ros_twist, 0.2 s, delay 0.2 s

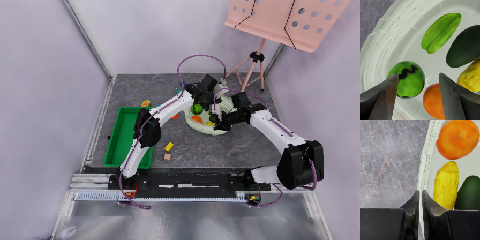R 254 -142 126, 8 73 -68, 99 -13 -2, 4. L 404 -117 135, 43 -49 -76, -87 -45 -20, 55. Camera -111 13 855, 49 3 -87, 1 -100 -3

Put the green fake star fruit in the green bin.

right_twist: {linear: {x: 0.000, y: 0.000, z: 0.000}, angular: {x: 0.00, y: 0.00, z: 0.00}}
right_gripper: {position: 0.000}
left_twist: {linear: {x: -0.007, y: -0.079, z: -0.022}, angular: {x: -0.28, y: -0.03, z: -0.72}}
left_gripper: {position: 0.056}
